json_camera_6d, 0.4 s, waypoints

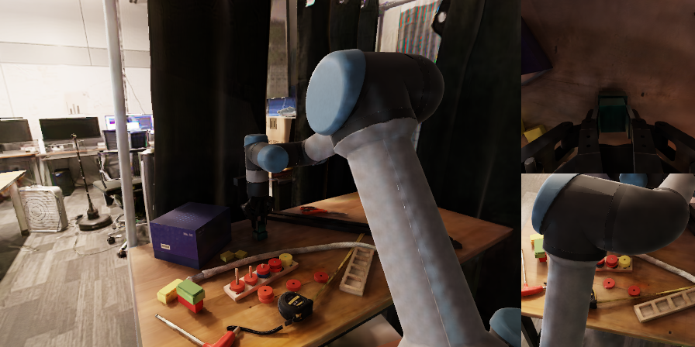R -4 171 919, 3 97 24, 78 -18 60, 27. Camera 444, -3 -97 -24
{"arm": {"position": [-0.004, 0.171, 0.919], "rotation": [-0.621, -0.171, 0.765, 0.783, -0.177, 0.596], "gripper": 0.027}}

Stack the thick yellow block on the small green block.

{"arm": {"position": [-0.004, 0.171, 0.918], "rotation": [-0.621, -0.168, 0.765, 0.783, -0.176, 0.597], "gripper": 0.042}}
